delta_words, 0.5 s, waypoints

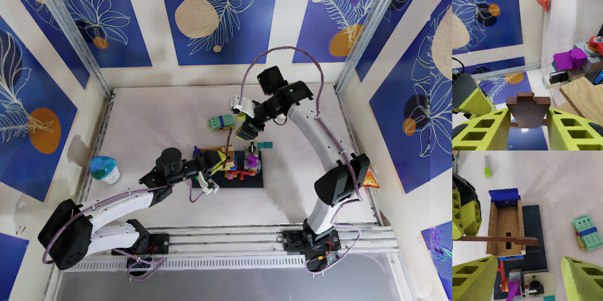R 29 675 489, -67 74 8, 11 -1 99, 56. L -28 737 397, 90 19 40, -22 97 3, 31. Camera 949, -2 86 51, 100 2 0

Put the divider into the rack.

R up 1 tipaway 0 close 1 L up 2 tipaway 0 close 31
